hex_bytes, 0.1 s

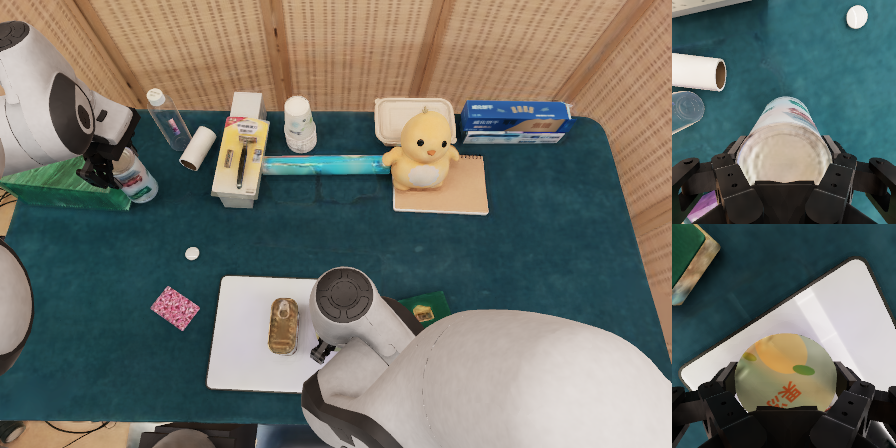R 13 812 103, -1 100 0, -56 -1 -83, 79. L -413 719 405, 0 100 -1, -24 -1 -97, 63. Camera 856, 1 93 37, 100 -1 0

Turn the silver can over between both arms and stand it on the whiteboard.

8008008008008008007DA800800800800800800BAF
